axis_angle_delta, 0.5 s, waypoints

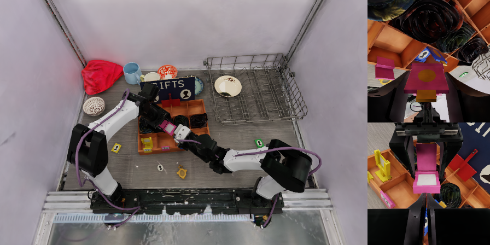R 252 37 157, 67 72 -16, 73 -60 33, 0. L 306 91 125, 20 -28 -94, 74 -59 33, 47. Camera -167 -5 978, 50 1 -87, -1 -100 -2

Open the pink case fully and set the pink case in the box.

right position: 0.8 1.1 -0.4; rotation: -0.78 0.62 -0.13 3.4
left position: -0.1 0.0 -0.1; rotation: 0.43 0.90 0.01 0.2; gripper: 0.1
